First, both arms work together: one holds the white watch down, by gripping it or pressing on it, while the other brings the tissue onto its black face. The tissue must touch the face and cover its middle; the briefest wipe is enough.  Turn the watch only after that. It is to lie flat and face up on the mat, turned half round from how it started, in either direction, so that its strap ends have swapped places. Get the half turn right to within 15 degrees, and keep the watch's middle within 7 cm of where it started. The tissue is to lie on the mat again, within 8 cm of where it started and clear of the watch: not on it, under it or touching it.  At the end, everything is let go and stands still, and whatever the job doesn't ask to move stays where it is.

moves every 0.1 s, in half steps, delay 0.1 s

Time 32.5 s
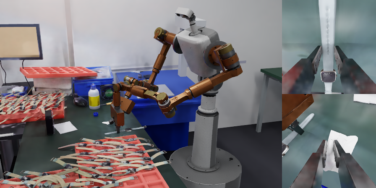C520 R454710690451572451429500570010e523692795 L462719664500600499467500594020e528646611

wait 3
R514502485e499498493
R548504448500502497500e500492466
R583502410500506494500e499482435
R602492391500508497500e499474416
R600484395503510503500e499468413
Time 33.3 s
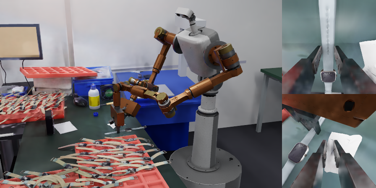C520 R466711678451573453432502573010e524689788 L462719664500600499467500594020e528646611

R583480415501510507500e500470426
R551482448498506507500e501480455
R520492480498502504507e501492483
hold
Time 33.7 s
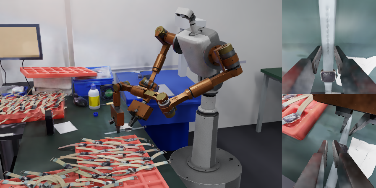C520 R481708663446571455436500577007e524684775 L462719664500600500467500594020e528646611

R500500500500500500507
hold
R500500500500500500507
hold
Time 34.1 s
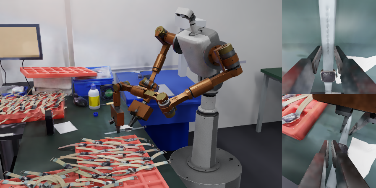C520 R481708663446571455436500577003e524684775 L462719664500600500467500594020e528646611

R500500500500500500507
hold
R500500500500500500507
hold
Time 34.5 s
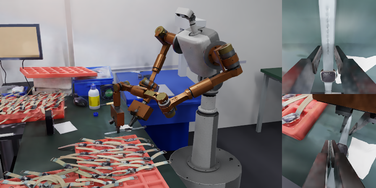C520 R481708663446571455436500577000e524684775 L462719664500600500467500594020e528646611

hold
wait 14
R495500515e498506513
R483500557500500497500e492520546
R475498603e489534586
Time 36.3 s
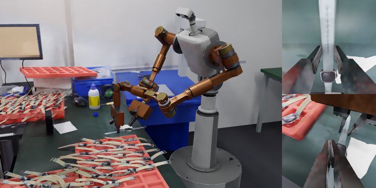C520 R480707665446571455436500577000e523686778 L462719664500600500467500594020e528646611

R475498630e490538608
R484496625e493532606
R492496586501500502500e497518574
R497500537e499508533
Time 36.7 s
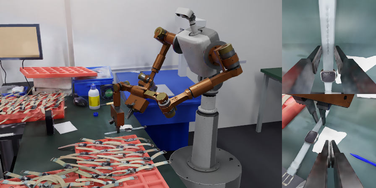C520 R476706689446572456437500577000e521692795 L462719664500600500467500594020e528646611

R498504510
hold
hold
hold
R500500500500500500540
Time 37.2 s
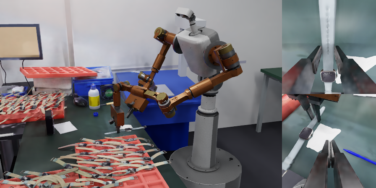C520 R476707692446572456437499578000e521692799 L462719664500600500467500594020e528646611

R500500500500500500540
R500500500500500500540
R500500500500500500527
R500500500500500500514
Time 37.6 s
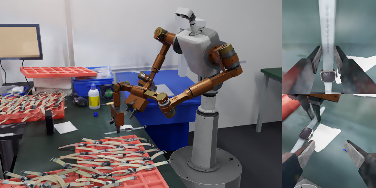C520 R476707692446572456437499578058e521692799 L462719664500600500467500594020e528646611

hold
hold
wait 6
R495504497500512500495
R490506495500524500495
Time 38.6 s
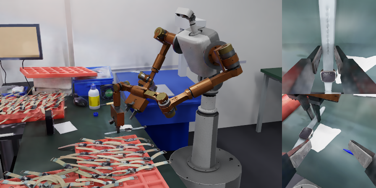C520 R475707692445572457438499579065e522692798 L462719664500600500467500594020e528646611

R489508494502530499494
R487510490500532497494
R488510489500532497494
R488510492502534499494
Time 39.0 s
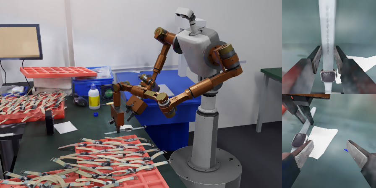C520 R473709691438573470456500590057e527691789 L462719664500600500467500594020e528646611

R488510492500532500494
R491510492500530500494e498480454
R493506495502520499494e490486469
R493504495502516499494
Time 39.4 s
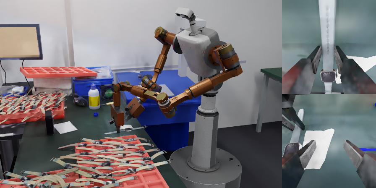C520 R470712690434573485478500598048e529687779 L462719664500600500467500594020e528646611

R495510497499520498494
R496510495499522498494
R496508495502516499494
R496508495500510500495e487490485
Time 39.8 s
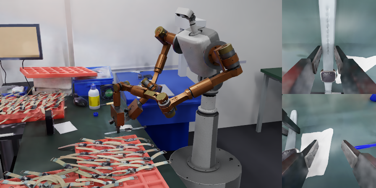C520 R469714689433574494492500600040e529685774 L462719664500600500467500594020e528646611

R497508497500506500500e485494492
R497506497500506500500
R497504500
R498506501
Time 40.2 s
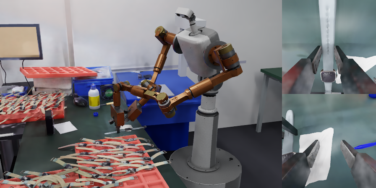C520 R468715689433574498497500600036e528683771 L462719664500600500467500594020e528646611

R500506500
R500506500
R500506500
R499504498
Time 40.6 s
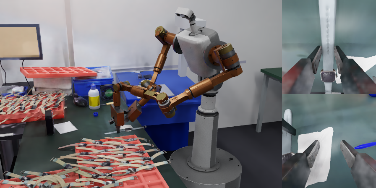C520 R468716689433574498498500600036e528683771 L462719664500600500467500594020e528646611

R499504498e487498500
R500506500e487498500
R500506500
R500504500
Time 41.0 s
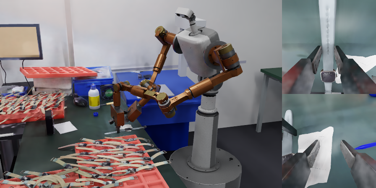C520 R468716688432574498498500600036e526683771 L462719664500600500467500594020e528646611

R500506500
R500506500
R500506500
R500508500
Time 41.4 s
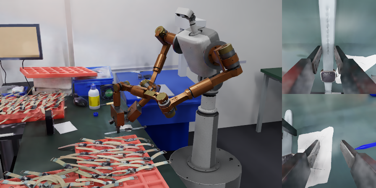C520 R468716688432573498498501600035e526683771 L462719664500600500467500594020e528646611

R500508500
R502506499
R502504499
R501504502
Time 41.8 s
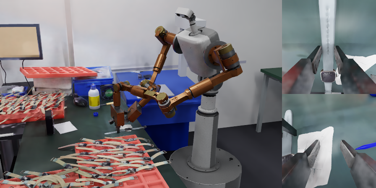C520 R468716688432573498498501600035e526683771 L462719664500600500467500594020e528646611

R501504502
R502504499
R502504499
R500504500
R501504502
R503504500
R502504499
R500504500
R501504502
R503504500
R502504499502500499495
R500504500502500499495
R501504502502500499494
R501504502502500499494
R501504502500498500494
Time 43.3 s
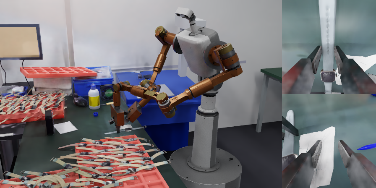C520 R468716687432573497498501600027e526683771 L462719664500600500467500594020e528646611

R501504502500498500494
R501504504502500499494
R501504504502500499494
R501504504502500499494
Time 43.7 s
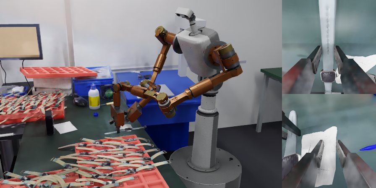C520 R468716686431573496496503600019e526683771 L462719664500600500467500594020e528646611

R502504506502502499494
R502506506502502499494
R501506504504500499494
R501504504504500499495
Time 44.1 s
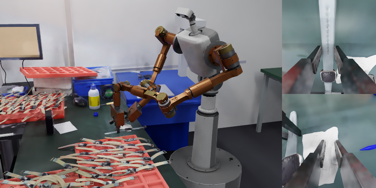C520 R468716686431573496497503600014e526683771 L462719664500600500467500594020e528646611

R501504507502500499495
R502504506502500499495
R501506504502502499495
R501506504502502499495
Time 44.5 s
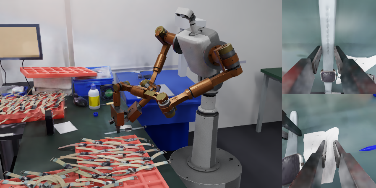C520 R468716686431573496496502600010e526683771 L462719664500600500467500594020e528646611

R502504506502502499495
R502504506502500499495
R502506506502500499495
R502506506502502499507
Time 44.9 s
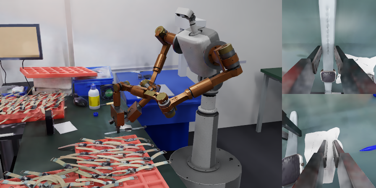C520 R468716686431573496496502600008e526683770 L462719664500600500467500594020e528646611

R502504506
R501506507
R501506507
R502504506
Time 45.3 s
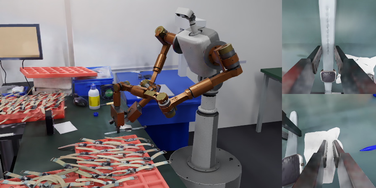C520 R468716686431572496496502600008e526683771 L462719664500600500467500594020e528646611

R502504506
R502506506
R502506506
R502506506
R501504504
R502504506
R502506506
R502506506
R502506506
R501504504
R502506506
R504494507
R507482508
R507488508
R507484502500492500500
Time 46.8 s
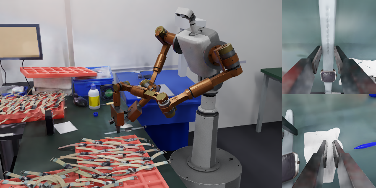C520 R469715688432574498498500600008e526683771 L462719664500600500467500594020e528646611

R508476501500486500500
R510474502500486500500
R508478501500488500500
R508480501500486500500
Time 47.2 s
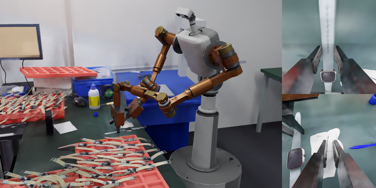C520 R470711688433574492489500599008e526684773 L462719664500600500467500594020e528646611

R511478498500484500500
R511476498500484500500
R509478498498486501500
R511478498498486501500
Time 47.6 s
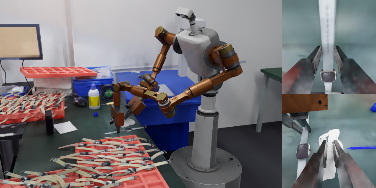C520 R472706688434573485478500597008e524685776 L462719664500600500467500594020e528646611

R516478497500484500500
R515478495500484500500
R506488498500492500500
hold
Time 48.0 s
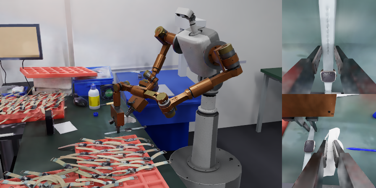C520 R475701687435573478467500595008e523686779 L462719664500600500467500594020e528646611

hold
hold
hold
hold
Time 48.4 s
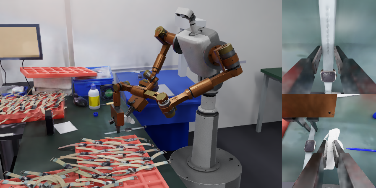C520 R475701687436573477467500594008e523686779 L462719664500600500467500594020e528646611

hold
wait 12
R505498490500496500500
R510496478500492500500
R512494474500490500500
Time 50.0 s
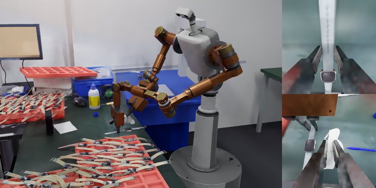C520 R476702686436573477466500594008e523686778 L462719664500600500467500594020e528646611

R511492472500490500500
R509494477500492500500
R509496477500492500500
R510498475498490501500
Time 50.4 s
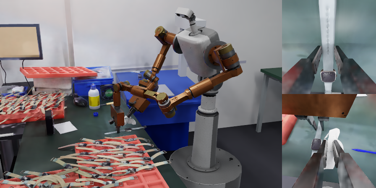C520 R478701681438574473460499592008e522685776 L462719664500600500467500594020e528646611

R511496472498490501500
R509496474500490500500e509496489
R508496472500488500500e511496488
R511498472500490500500
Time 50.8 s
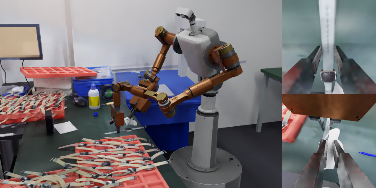C520 R480700676439573468453500588008e523684775 L462719664500600500467500594020e528646611

R507498481500492500500
R509500479500492500500
R508500475500490500500
R509500474500490500500
